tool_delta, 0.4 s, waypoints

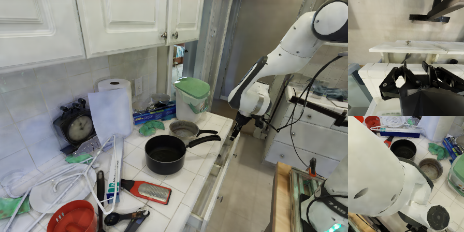R 382 578 787, -13 99 7, -46 1 -89, 54. Camera 585, 3 51 86, 100 -7 0

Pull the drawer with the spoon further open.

R507496579500502504499
